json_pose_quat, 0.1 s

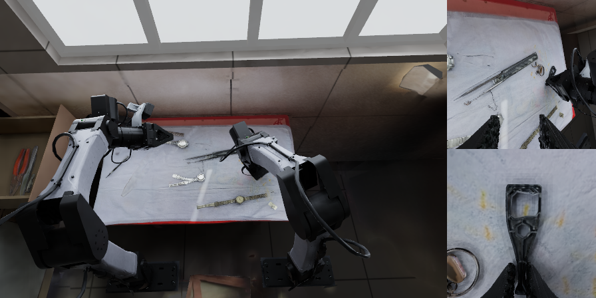R 332 -144 10, 15 -23 -96, -85 -52 -1, 11. L 377 147 175, 29 -73 -61, -24 -68 70, 32. Camera 7 -25 821, 45 0 -89, -3 -100 -2
{"right": {"position": [0.332, -0.144, 0.010], "rotation": [0.065, 0.863, -0.485, 0.124], "gripper": 0.011}, "left": {"position": [0.377, 0.147, 0.175], "rotation": [0.399, 0.897, -0.051, 0.184], "gripper": 0.032}}

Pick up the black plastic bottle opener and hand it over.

{"right": {"position": [0.334, -0.141, 0.006], "rotation": [0.059, 0.864, -0.486, 0.118], "gripper": 0.000}, "left": {"rotation": [0.398, 0.897, -0.050, 0.183]}}
